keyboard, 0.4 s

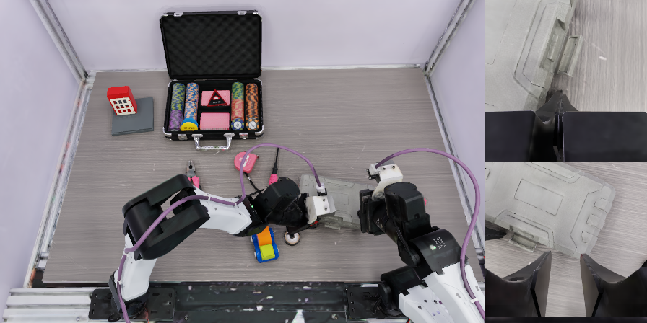R 274 851 344, -14 68 72, 98 0 20, 30. L 164 944 349, 85 52 8, 9 0 -100, 0. Camera 971, -2 87 49, 100 2 0

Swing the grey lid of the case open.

R> a2 f10 s6 k4 e6 z62 L> a18 r30 s7 e1 l4
